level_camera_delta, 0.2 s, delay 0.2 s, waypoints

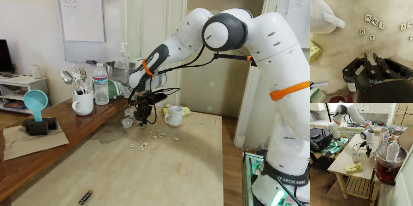R -46 486 916, 0 100 -2, -57 -1 -82, 31. Camera 517, 1 37 93, 100 -4 0

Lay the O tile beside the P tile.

R498513504502497500499
